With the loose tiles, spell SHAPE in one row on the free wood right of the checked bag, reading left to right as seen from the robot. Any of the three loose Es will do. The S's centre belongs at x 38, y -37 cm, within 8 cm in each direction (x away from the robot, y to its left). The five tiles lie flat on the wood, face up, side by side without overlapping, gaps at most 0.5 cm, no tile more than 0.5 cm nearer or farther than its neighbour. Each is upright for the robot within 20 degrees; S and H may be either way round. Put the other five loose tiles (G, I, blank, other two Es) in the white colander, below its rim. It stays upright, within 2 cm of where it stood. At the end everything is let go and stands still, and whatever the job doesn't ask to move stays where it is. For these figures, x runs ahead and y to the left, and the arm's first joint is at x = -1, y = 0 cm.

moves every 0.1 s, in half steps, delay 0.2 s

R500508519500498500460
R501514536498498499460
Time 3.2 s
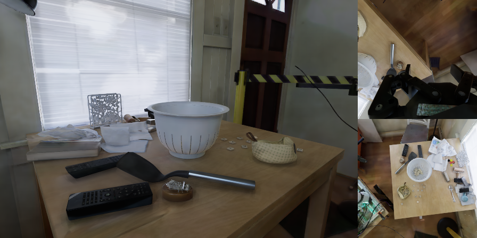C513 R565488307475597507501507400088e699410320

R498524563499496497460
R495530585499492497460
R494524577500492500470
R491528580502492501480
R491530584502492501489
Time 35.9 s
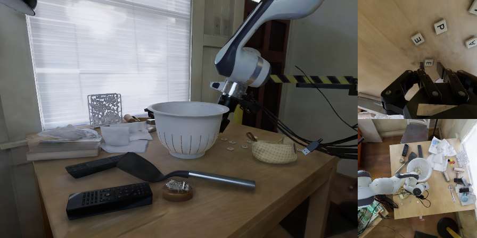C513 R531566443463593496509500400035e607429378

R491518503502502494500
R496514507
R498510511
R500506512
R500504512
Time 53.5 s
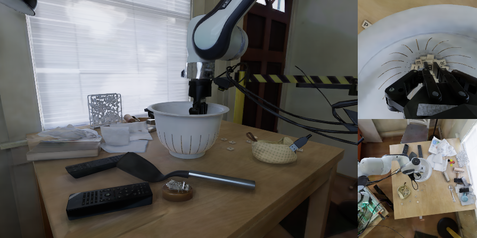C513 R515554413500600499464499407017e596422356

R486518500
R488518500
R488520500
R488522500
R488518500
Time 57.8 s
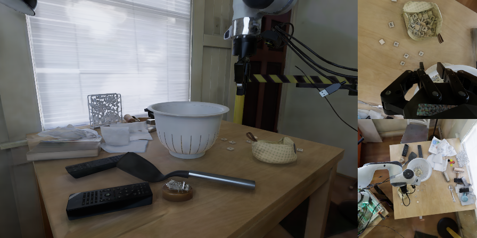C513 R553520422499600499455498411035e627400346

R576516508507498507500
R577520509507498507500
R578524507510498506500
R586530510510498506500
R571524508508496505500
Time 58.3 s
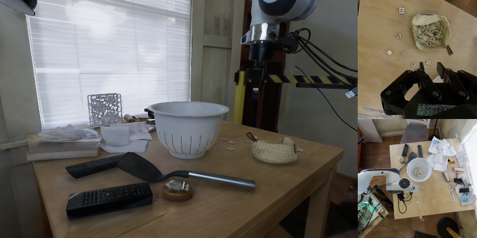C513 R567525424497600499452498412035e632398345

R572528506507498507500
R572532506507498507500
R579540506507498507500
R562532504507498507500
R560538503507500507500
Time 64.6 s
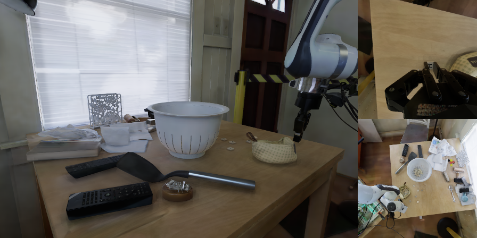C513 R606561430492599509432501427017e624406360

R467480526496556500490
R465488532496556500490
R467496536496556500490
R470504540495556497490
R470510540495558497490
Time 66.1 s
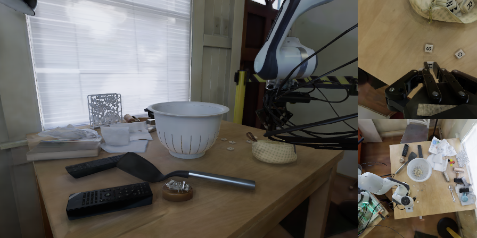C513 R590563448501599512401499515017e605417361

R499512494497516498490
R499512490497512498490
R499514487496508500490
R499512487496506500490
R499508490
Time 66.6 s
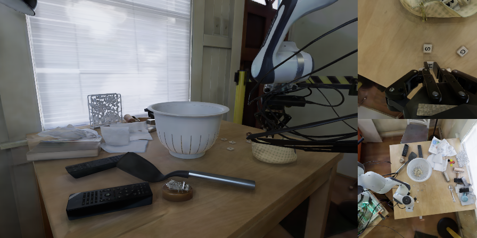C513 R590565448502599511403500522017e603419361

R499504494
R498500496
R498498496
R498498496
R498500496
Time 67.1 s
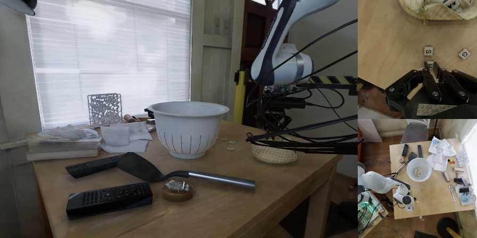C513 R590567448503599511403500523017e602420362

R499500494
hold
hold
hold
hold
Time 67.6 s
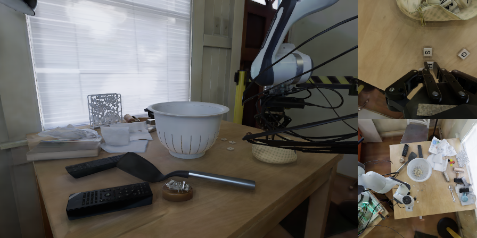C513 R590567447503599510403500525017e602420362

hold
R501504498
R500508496
R502512494
R504512493
R507510493
R509510494
R510508492
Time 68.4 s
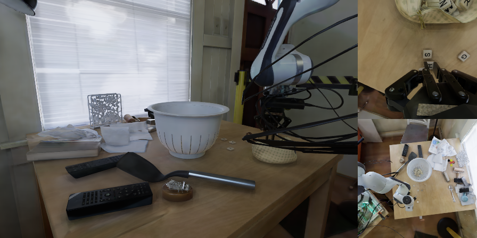C513 R590568446502600509403500525017e602420362

R510506492
R510506492
R509504494
R508504495
R507502497
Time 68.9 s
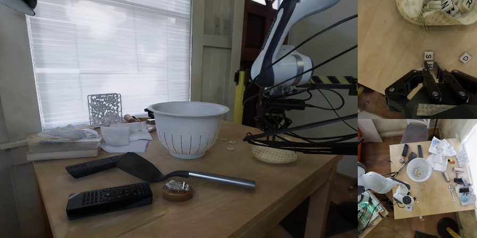C513 R590568445503600508403501525017e602420362

R507502497
R506502499
hold
hold
hold
hold
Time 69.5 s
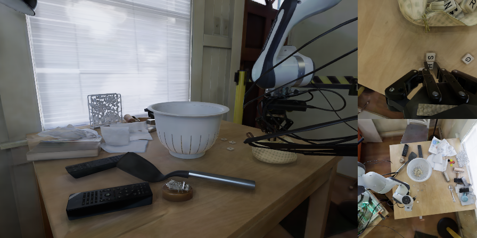C513 R591569445503600509403500525017e602420362

hold
hold
hold
R498498499500500500523
R500496500500500500523
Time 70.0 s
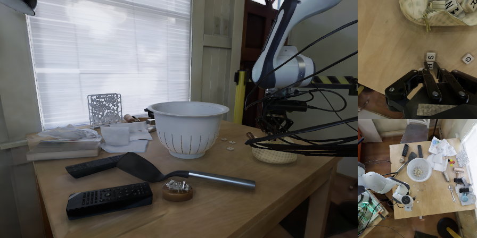C513 R591569445503599510403500524017e602420362

R500486500500500500523
R502476501500500500514
R501462498500500500506
R502450497
R486444489492508502500
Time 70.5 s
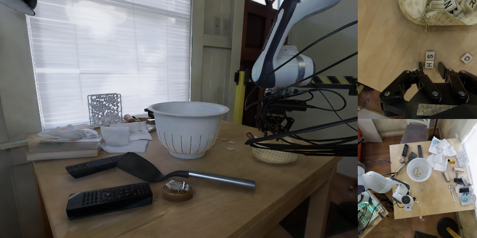C513 R591567446503599511403500524040e602419361

R471444482486514503500
R448450474478524505495
R430454472472530506495
R418464471469536508500
R415472474469538508500
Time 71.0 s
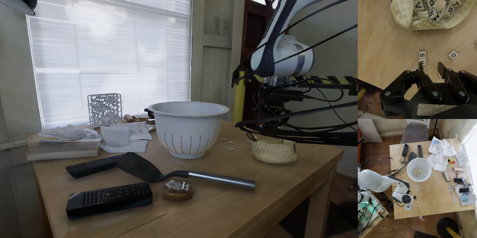C513 R584559443499600505405498533035e604416357

R435480482475530505500
R430490479474532507500
R422500474472534510500
R431504477475530510500
R429514478475532510500
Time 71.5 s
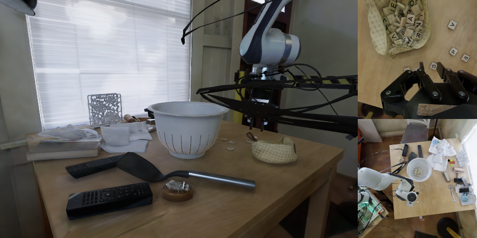C513 R570555437491599490414497550035e604416356

R426520474472536510500
R439520480476530508500
R442526479477530509500
R445528479479528510500
R450528478479526510500
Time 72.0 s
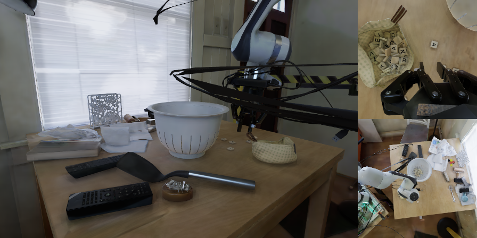C513 R557557431480596481424497565035e602418358

R458528480480522509500
R465526485482520505500
R470522488485516505500
R475520491486514503500
R478516493488512504500
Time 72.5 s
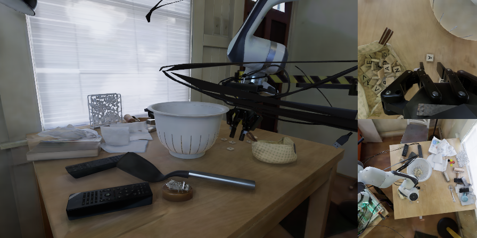C513 R550561427472593477432497574035e600420360

R481518497489510502500
R484520499492508502500
R486522500493504500500
R489520502494504498500
R490516505494502498500
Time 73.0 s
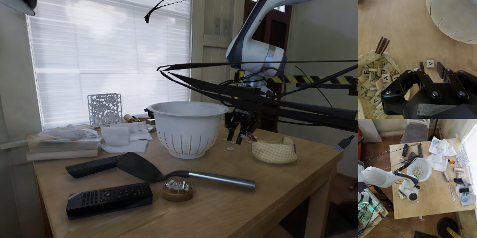C513 R548564424469592476435498576035e599421360

R490512508496504500500
R492510509496504500500
R492508509496504500500
R492508509
R495508508
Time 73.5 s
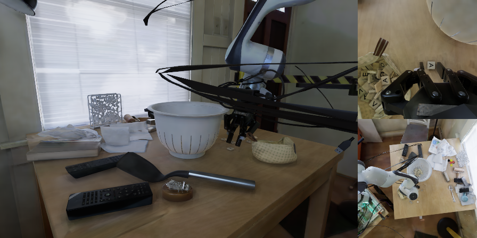C513 R547565424469592476435498576035e599423361

R495506504
hold
hold
R500498496
R502496497
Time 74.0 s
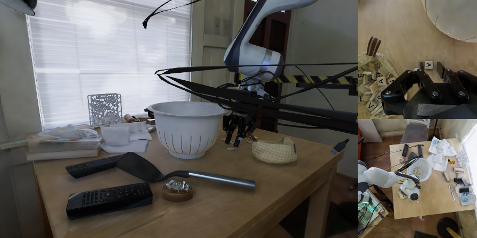C513 R546566426468591475437500578035e598424362

R504496498
R504496498
R504496498
R504496498
R504496498
R504496498
R501504498500502500500
R498512499500504500500
R497516498
R496520495
R498520496
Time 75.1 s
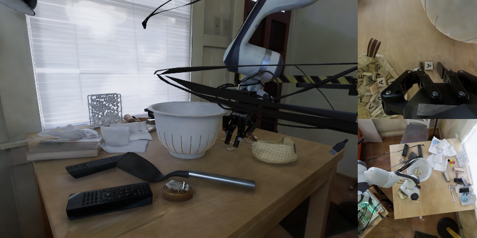C513 R546566425469591474437500578035e598424362

R497518498
R497516501
R496514502
R496512502
R495510504
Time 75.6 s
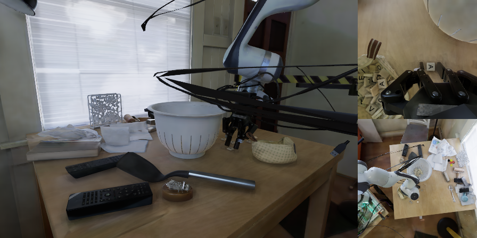C513 R546568424469591473437501578035e597425363

R497506505
R498504506
R500502504502500501465
R501500503502500501465
R499498502502498501468
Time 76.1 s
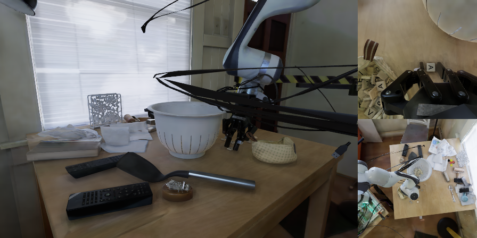C513 R546569424468591474439501579032e597425363

R500498500500498500478
R503490502500498500483
R507482504500500500483
R512468508500500500483
R517454511
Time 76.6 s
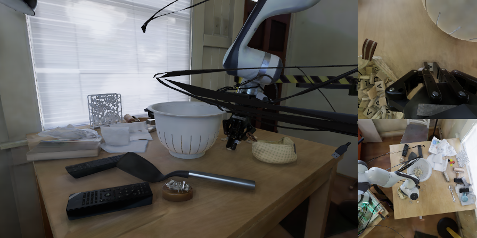C513 R546569425468591475439500579017e597425363

R535444523500490500490
R552440531498482499490
R573444535497472498490
R581450540494466498490
R574460533494468498490
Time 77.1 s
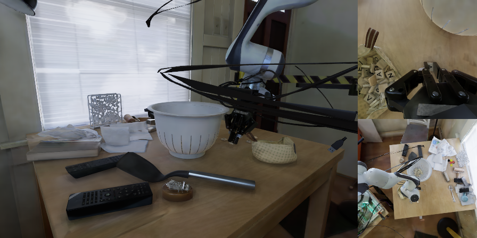C513 R551563431469592476435498576017e600423364

R576470534494466498490
R578476534495462497490
R578480534493462496490
R584488540493460496490
R587496542494458494490
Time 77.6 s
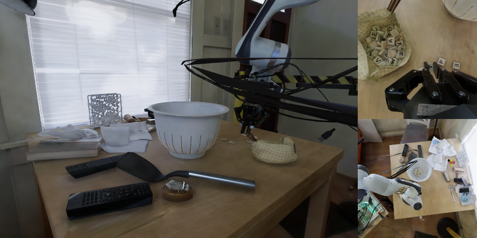C513 R565558439473592470421497561017e605423369

R587504542494460494490
R587512539494460494490
R583514534495462492490
R576514530495466492490
R555508518494474491490
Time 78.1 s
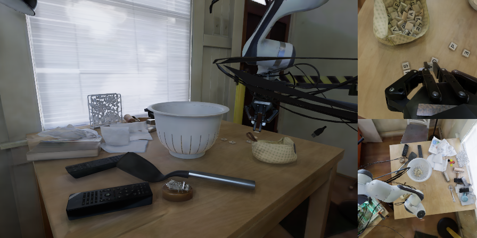C513 R579559448480592465409496542017e607426375

R545510512494478491490
R540510509494480491490
R539510506495482492490
R539510506494484494490
R537506505494486494490
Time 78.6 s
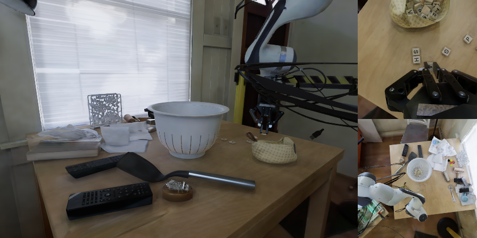C513 R586563451485592464405496530017e608430380

R531502503493490493490
R525502497493492493490
R520504491493494493490
R518506487495494492490
R518504487494494494490
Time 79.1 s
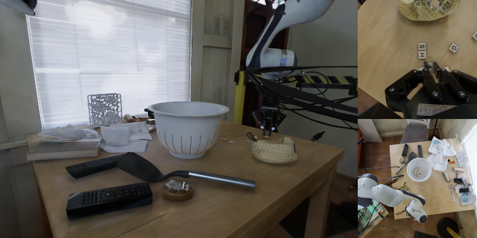C513 R589566452486592463404496527017e608432381

R514500490494496494490
R513498491495496492490
R512494493497496493490
R512494493496496495490
R513494494497496493490
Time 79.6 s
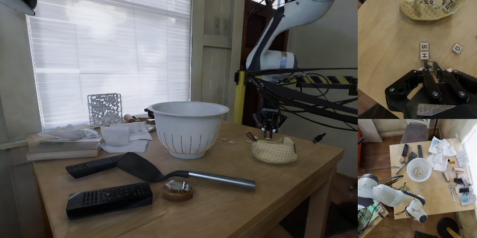C513 R590567452487592462403497526017e608433382

R510492495496498495490
R508492495
R504492498
R503494499
R502496501
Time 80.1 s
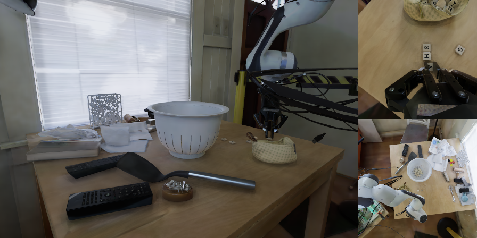C513 R591567451490591461403499524017e608433382

hold
hold
hold
hold
R500506500
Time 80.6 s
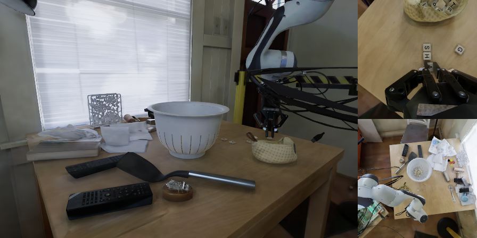C513 R591566451490591460403500525017e608433382

R501512498
R502514497
R503516495
R503516492
R503514492
R501512491
R502510489
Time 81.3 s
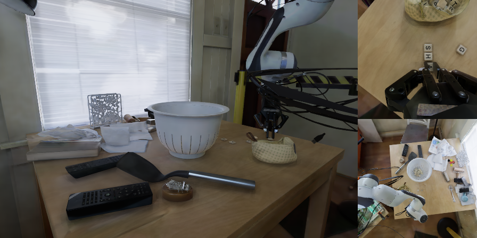C513 R592567450490591460403501525017e608434382

R501508491
R500508493
R499508494
R499508494
R499508494
R499506494
R497504498
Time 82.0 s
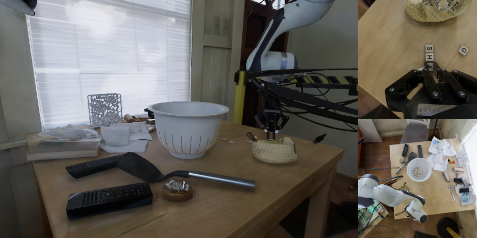C513 R593568449490591459403501525017e607434382

R496502500
R494500501
R494498501
R496498500
R496496500
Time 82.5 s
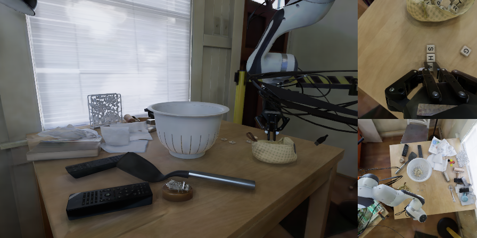C513 R593569449491591460403501524017e607434382

R497496498
R498498499
hold
hold
hold
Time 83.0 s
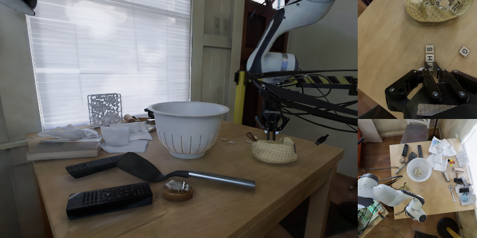C513 R592568449490591460403500525017e607433382

hold
R499498502500500500523
R499498502500500500523
R499488502500500500523
R500478500500500500514
R500464500500500500505
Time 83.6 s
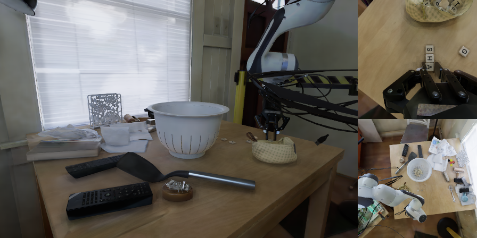C513 R592568449490591461403500525035e608433381

R504452498
R499452502505494496500
R495456504510488492500
R487468509519478489495
R481482514528472487495
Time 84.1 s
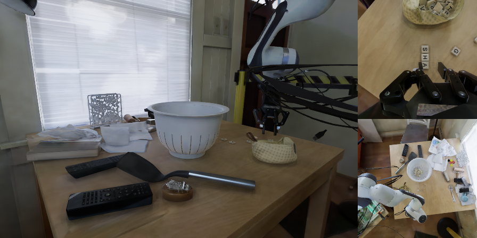C513 R590562451488592463403497524040e608429379

R478496519535468487500
R476504523538466489500
R480512523537466490500
R486512522534468491500
R495510518524474492500
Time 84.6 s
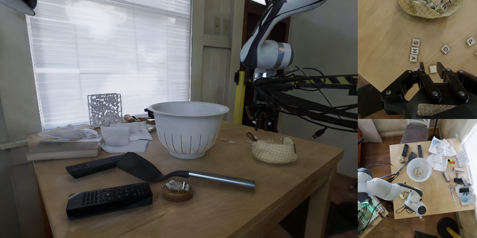C513 R582561455496598483400497506034e604426372

R500510514519478493500
R502508515515482495500
R502510515515484495500
R501510513512488496500
R502514508508490495500
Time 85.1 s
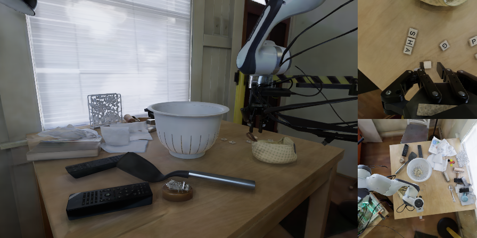C513 R579563458498600497400498494034e602426369

R504516505503494495500
R504520505500494496500
R506518506500496496500
R506516509
R505514510
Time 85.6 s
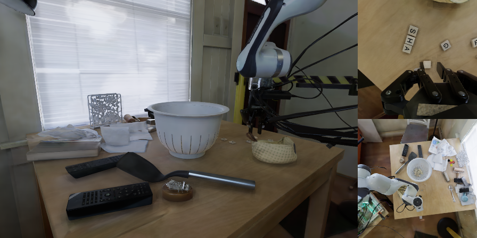C513 R578565458499600499400498491034e601426369

R505512510
R505512510
R505510510
R502508511
R501504510
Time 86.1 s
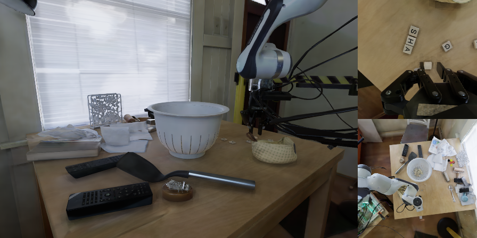C513 R579566457499600500400499491034e601427369

R499500509
R498500506
hold
hold
hold
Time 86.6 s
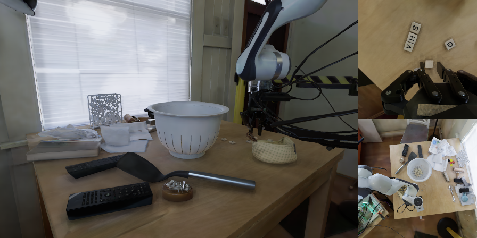C513 R579567459500600500401500490034e600428370

R500498496
R500498496
R500498496
R500498496
R500498496
R500498496
R499506497
R498514499
R499518497
R500518500
R502516501
R500512504
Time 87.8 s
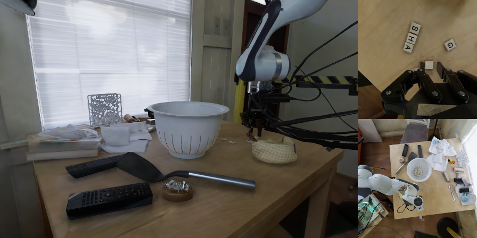C513 R579568458501600499401501490034e600428370

R497508505
R496506507
R496504507
R496504507
R497504508
R497502508
R497502505502502501465
R498502503502502501465
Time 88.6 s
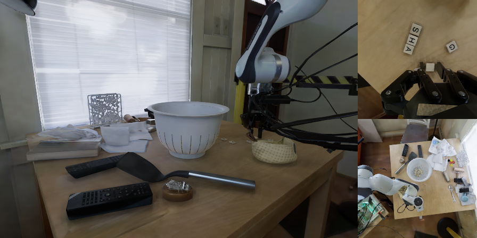C513 R580569458501600499401501490034e600429371

R496500502502502501469
R497500501502502501479
R497492501502502501483
R500482500502500501483
R485456490502496501483
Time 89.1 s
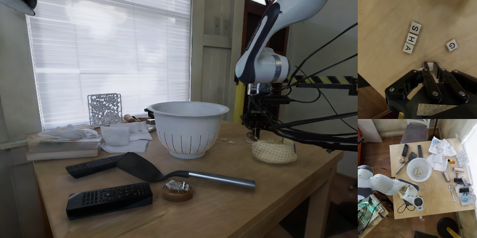C513 R579569459501600499400501491017e600429370

R471428482500492500490
R451394469500484500490
R439368451497478498490
R431356437494472498490
R431354430492468497490
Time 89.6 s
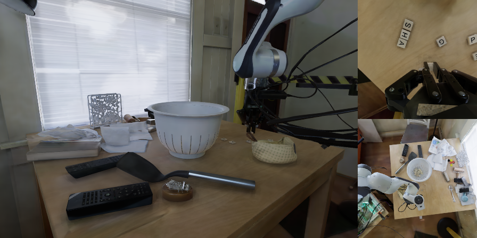C513 R572560459499600502401500485017e601425366

R432360425493464496490
R432368425494460494490
R425380424494458494490
R420388425494456494490
R426412431495458492490
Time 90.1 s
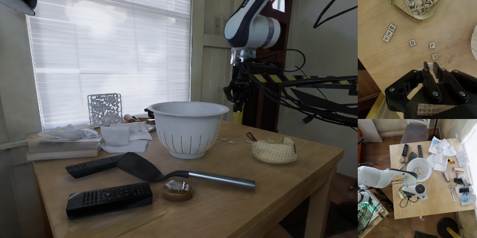C513 R553536449498600501407498463017e605415356

R433432438495460492490
R441450443497462491490
R465466458497470491490
R464478460498470492490
R457486460498468492490
